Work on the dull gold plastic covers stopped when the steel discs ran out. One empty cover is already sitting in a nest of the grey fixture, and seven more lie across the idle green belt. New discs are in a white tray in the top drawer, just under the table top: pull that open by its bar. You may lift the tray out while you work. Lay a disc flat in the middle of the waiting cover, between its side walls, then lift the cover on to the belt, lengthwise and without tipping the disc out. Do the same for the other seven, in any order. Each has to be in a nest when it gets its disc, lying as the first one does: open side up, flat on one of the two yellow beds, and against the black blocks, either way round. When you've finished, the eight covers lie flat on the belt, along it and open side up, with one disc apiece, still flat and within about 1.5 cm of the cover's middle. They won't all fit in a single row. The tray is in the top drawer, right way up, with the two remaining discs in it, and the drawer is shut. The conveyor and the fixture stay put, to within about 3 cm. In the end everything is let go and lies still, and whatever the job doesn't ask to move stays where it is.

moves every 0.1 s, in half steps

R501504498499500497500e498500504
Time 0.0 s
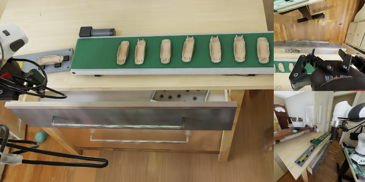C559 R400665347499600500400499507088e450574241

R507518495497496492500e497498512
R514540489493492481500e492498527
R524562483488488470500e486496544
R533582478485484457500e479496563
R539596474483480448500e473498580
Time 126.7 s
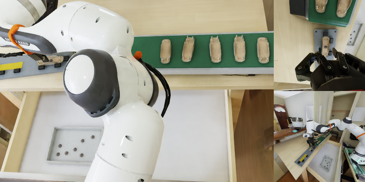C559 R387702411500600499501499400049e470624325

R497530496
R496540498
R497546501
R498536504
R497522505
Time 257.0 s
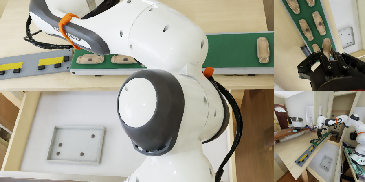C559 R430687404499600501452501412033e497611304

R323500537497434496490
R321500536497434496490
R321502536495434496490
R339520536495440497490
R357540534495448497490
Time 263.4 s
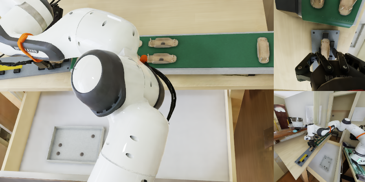C559 R388710409500600499502499400049e472627326

R497490512
R497490512
R497490512
R497490512
R497490510
R498492508
R499494506
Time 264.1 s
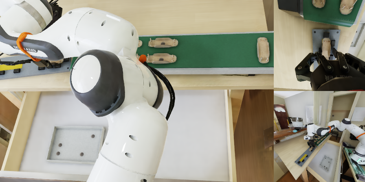C559 R387709410500600499502499400049e472627326

R501476503
R504460502
R504424495501504498500
R511394487499508497500
R521396452496540498483
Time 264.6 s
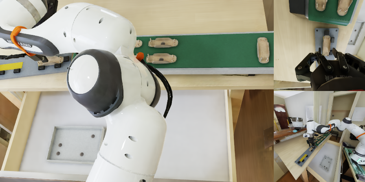C559 R386699411498600501498501400047e472624324

R533410423496570498483
R546450391496596498486
R556484369495610496500
R558510359495618496500
R557522359497620496500
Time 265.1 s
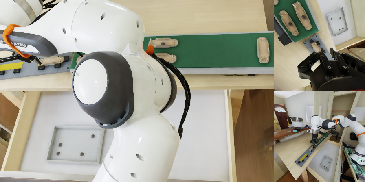C559 R391689396498600500440499420032e480612315

R558532357499622497500
R560538356500624496500
R566564354500622496500
R571588352500620496500
R574626369500596496500
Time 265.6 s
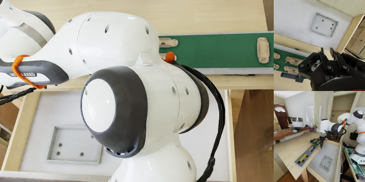C559 R399698374498600500401498484032e490601301

R573654384498574495500
R567676412500546496500
R559684437502524496500
R546686451501512498500
R531684457
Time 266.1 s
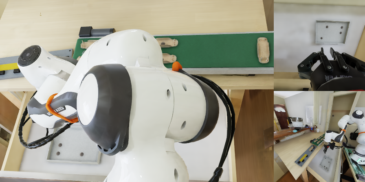C559 R412731362501600500400501509032e490601301

R515666465
R499650466
R488612474499502506500
R483582481498502508500
R479546488498502508500
